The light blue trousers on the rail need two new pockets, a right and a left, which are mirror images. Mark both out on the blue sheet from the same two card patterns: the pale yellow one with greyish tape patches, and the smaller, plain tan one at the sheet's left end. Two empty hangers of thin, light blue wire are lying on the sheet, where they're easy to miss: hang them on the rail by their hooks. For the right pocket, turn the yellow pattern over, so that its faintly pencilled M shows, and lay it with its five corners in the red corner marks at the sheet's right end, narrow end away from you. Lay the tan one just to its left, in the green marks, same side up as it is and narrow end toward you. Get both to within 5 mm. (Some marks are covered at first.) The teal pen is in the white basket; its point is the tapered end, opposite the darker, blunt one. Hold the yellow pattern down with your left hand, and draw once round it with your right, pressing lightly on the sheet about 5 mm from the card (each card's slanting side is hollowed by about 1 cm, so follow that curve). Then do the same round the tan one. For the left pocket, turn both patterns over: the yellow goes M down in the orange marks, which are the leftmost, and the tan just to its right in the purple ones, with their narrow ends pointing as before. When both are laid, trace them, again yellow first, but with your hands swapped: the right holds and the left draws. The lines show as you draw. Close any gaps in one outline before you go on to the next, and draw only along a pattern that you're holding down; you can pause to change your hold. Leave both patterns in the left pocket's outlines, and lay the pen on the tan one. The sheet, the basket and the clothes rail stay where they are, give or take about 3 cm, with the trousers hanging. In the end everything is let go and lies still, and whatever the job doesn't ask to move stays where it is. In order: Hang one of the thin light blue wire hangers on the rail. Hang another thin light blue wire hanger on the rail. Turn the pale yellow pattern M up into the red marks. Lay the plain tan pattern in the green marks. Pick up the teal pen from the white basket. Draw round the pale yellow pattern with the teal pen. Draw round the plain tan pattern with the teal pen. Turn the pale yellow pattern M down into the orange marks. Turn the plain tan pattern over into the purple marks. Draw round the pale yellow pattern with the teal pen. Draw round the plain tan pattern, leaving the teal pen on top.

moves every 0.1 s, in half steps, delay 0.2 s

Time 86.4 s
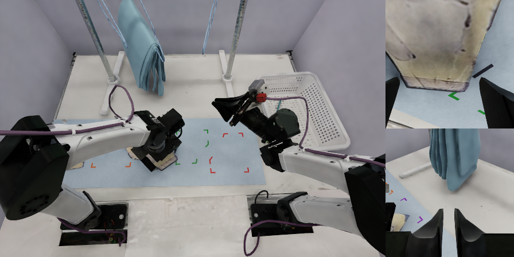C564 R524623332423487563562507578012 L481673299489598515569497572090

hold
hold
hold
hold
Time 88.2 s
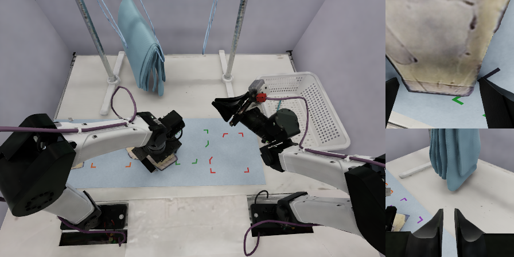C564 R524623332423488563562507578012 L481675298488598513570499571090

L501506502501500502460
L501506502501498502460
L501506502501498502460
L501506502
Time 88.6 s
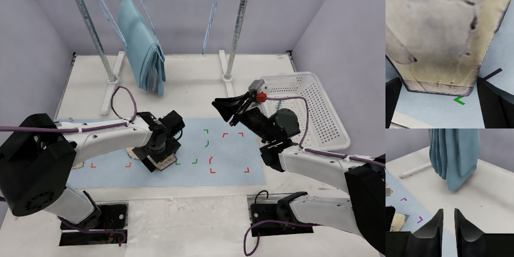C564 R524623332423488563562507578012 L481675298488598512570500571085

L501506502
L501506502
L501506502
L501506502
L501506502
L501506502
L501506502
L505490507505500496490
L510476509509500490490
L506448504505500496490
L502422499500500500490
L501426502
L503438503
L497462499
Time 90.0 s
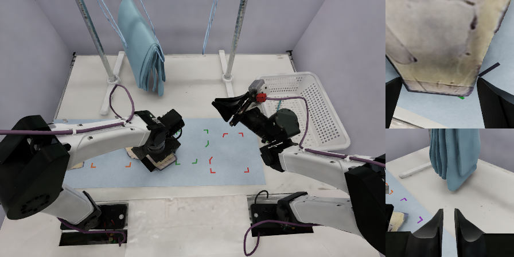C564 R524623332423488563562507578012 L481673297488599512571500571085

L496472495
L501474502
L503474503
L507474506
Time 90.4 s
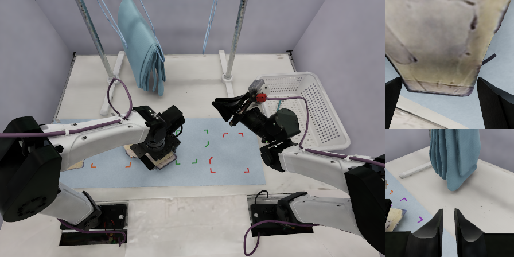C564 R524623332423488563562507578012 L480668297487599511571502571084

L507480506
L503490503
hold
hold
